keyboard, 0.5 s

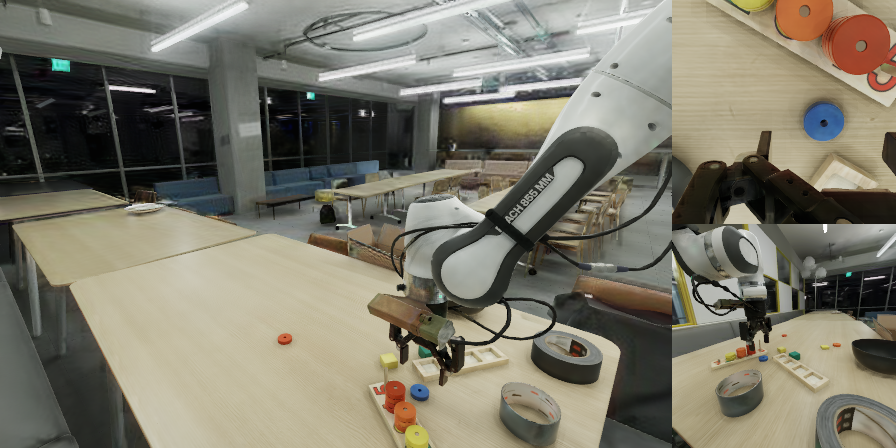R 162 440 542, 0 100 0, -71 0 71, 78. Camera 500, 0 25 97, 100 2 0

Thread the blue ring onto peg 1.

> f21 e1 x1
